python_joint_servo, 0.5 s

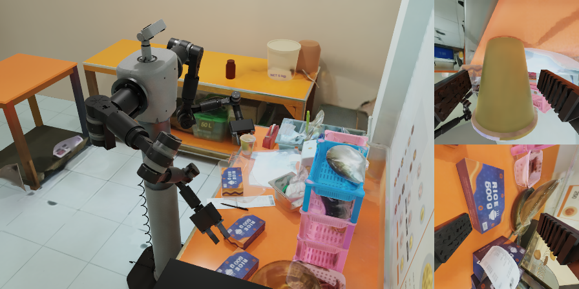R joints -4 62 -41 -109 20 80 41, 511 -451 166, 74 -26 -61, 58 -21 79, 79. L joints -79 -96 56 -109 -66 95 -95, 369 404 55, 48 -76 -43, 85 53 0, 80. Camera 861 -1478 1359, -28 78 -56, 94 34 0
right.servo_j([-0.062, 1.083, -0.712, -1.909, 0.352, 1.395, 0.720])
right.gripper.move(0.079)
left.servo_j([-1.383, -1.678, 0.970, -1.902, -1.151, 1.655, -1.660])
left.gripper.move(0.080)

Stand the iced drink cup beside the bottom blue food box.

right.servo_j([-0.069, 1.088, -0.713, -1.905, 0.351, 1.399, 0.719])
right.gripper.move(0.080)
left.servo_j([-1.397, -1.709, 1.009, -1.879, -1.109, 1.621, -1.637])
